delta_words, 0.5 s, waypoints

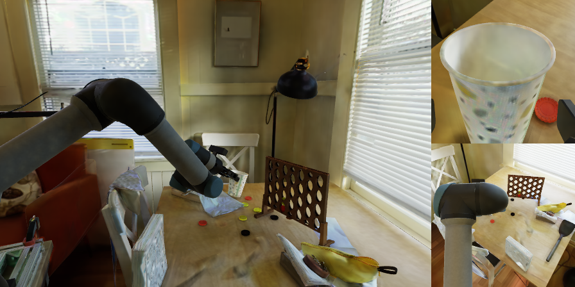R 67 396 1086, 61 60 52, 65 0 -76, 85. Camera 501, 0 21 98, 100 0 0

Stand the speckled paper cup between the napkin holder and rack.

R right 25 down 28 away 22 tipaway 0 open 1
